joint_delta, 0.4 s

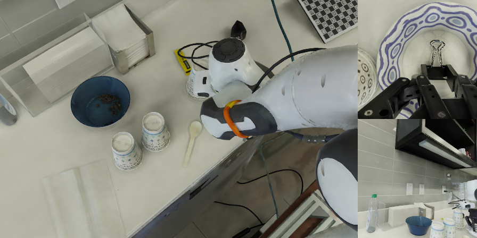R joints -18 1 -2 -147 -18 150 -92, 421 -175 16, -1 -17 -99, -100 3 1, 32. Camera 165 233 882, 34 -29 -89, -64 -77 0

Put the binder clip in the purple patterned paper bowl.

R501493501497499498503468
